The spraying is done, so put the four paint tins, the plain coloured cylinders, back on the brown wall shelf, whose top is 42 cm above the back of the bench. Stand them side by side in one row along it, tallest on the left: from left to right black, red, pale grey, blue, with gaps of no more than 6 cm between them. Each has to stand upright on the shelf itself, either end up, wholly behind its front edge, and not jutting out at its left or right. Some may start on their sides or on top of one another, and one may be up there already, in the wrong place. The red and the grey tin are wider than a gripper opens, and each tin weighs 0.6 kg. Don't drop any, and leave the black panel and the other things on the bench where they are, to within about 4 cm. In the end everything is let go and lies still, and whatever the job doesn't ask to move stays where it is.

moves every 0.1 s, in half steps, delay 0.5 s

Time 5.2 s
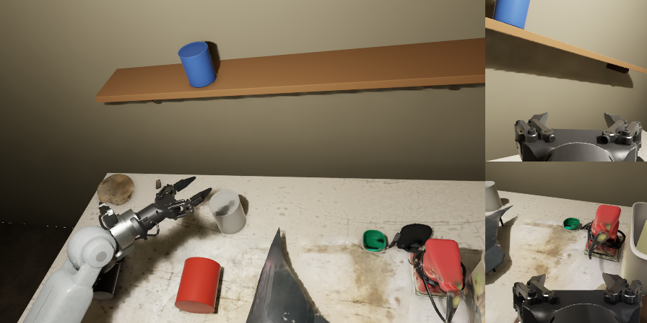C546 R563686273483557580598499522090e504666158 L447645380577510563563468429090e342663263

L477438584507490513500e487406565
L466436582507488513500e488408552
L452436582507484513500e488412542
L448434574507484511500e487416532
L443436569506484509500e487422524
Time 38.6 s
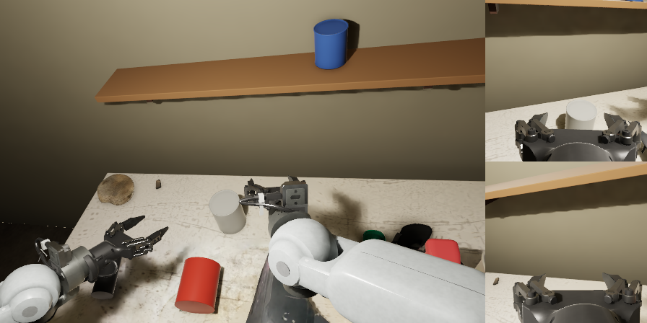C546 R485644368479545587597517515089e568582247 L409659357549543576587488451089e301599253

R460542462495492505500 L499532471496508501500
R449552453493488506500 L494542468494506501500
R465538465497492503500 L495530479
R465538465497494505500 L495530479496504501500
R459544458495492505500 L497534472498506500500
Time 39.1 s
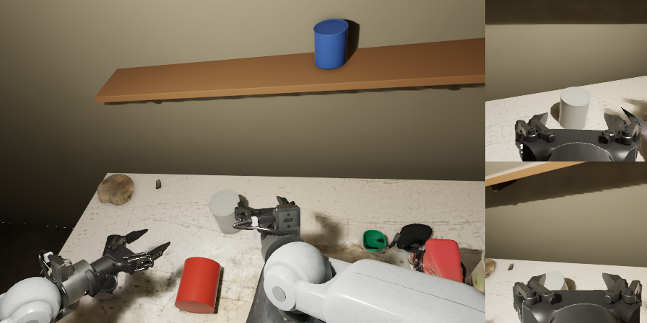C546 R476652361473546584596521520089e568585248 L409666350553545572584487447089e301598251

R451554450493488506500 L494542468496506501500
R465538465495492503500 L494530477
R465540465495494503500 L495528479496504501500
R458542461495492505500 L497534472496506501500
R451552450493490506500 L494542468496506501500
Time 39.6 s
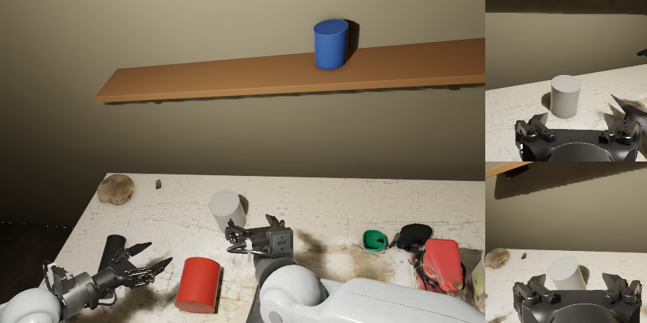C546 R467661352465547581593526525089e567588250 L409674344556547568581486443089e300598249

R464536463495492503500 L495530479
R462538462495492503500 L495530479496504501500
R457542459495490505500e491532514 L495534472496506501500
R450552448493490506500e490538517 L494542468494506501500
R467536465495494503500 L495530479
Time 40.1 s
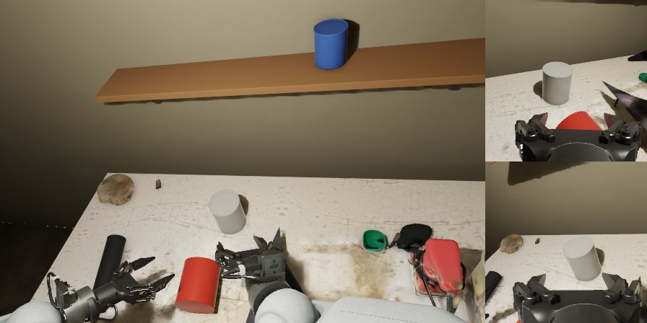C546 R458669344458548577590530530089e566592252 L410681337559549564578484440089e300597248

R462536464495492503500 L497528478498504500500
R457542459495490505500 L499534471498506500500
R451552450493490506500 L498544466494506501500
R467538465495494503500 L497530478
R467536465495494503500 L497524480498504500500
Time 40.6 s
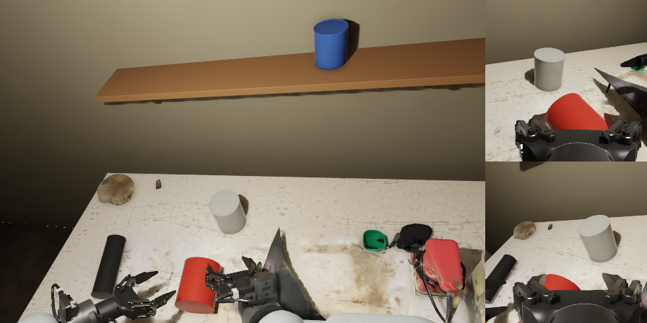C546 R448678335451549572587535535089e563599256 L409689331562551560575482437089e300597249

R465536465497492505500 L499524480498506500500
R464538461495492505500 L497526478
R472532470495494503500 L496520484498502500500
R478524477 L499518488
R481518482499496502500 L500514490498502500500
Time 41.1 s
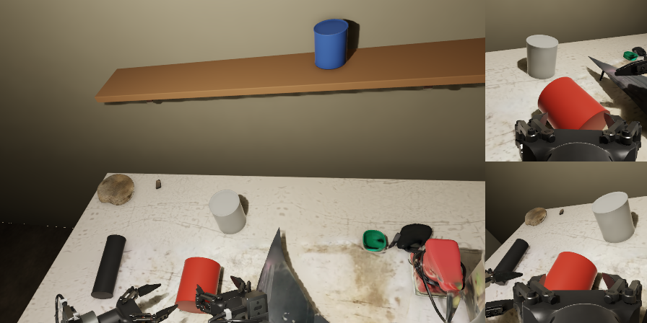C546 R440686327445548568583540539089e560604260 L409696325565552556573481434089e300598250

R483518481 L498512492
R486516485 L496510493
R488514484498498500500 L498510492498502500500
R489512488 L499510494
R491510490498498500500 L499508496
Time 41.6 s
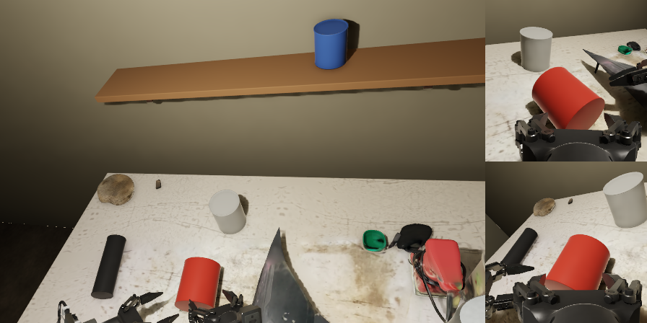C546 R433692321440548564580543542089e558609263 L409700321566553553571480433089e301598251

R491510490e501514496 L499508494
R491510490498498500500e501516494 L499508496
R494510491 L499508496500502500500
R499506494 L498506499
R499504496 L498504499
